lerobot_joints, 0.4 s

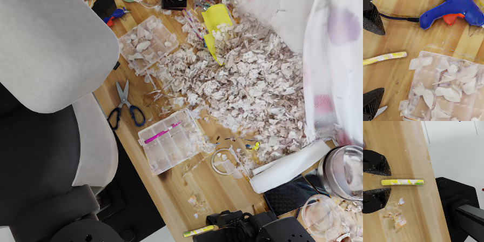R joints -70 -78 108 -105 28 -43 55, 178 -341 32, -33 9 -94, 26 96 0, 22. L joints 56 85 -3 -140 117 -4 57, 157 297 28, 11 3 -99, 39 -92 2, 92. Camera 151 -223 943, 13 22 -97, 86 -51 0
{"right_j1.pos": -70.0, "right_j2.pos": -77.8, "right_j3.pos": 108.3, "right_j4.pos": -104.6, "right_j5.pos": 28.3, "right_j6.pos": -43.3, "right_j7.pos": 55.1, "right_grip.pos": 23, "left_j1.pos": 56.0, "left_j2.pos": 84.7, "left_j3.pos": -2.9, "left_j4.pos": -140.3, "left_j5.pos": 116.7, "left_j6.pos": -3.8, "left_j7.pos": 56.7, "left_grip.pos": 100}

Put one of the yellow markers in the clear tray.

{"right_j1.pos": -70.0, "right_j2.pos": -77.8, "right_j3.pos": 108.3, "right_j4.pos": -104.6, "right_j5.pos": 28.3, "right_j6.pos": -43.3, "right_j7.pos": 55.1, "right_grip.pos": 24, "left_j1.pos": 42.5, "left_j2.pos": 83.4, "left_j3.pos": -13.4, "left_j4.pos": -138.8, "left_j5.pos": 129.1, "left_j6.pos": -9.2, "left_j7.pos": 58.8, "left_grip.pos": 100}
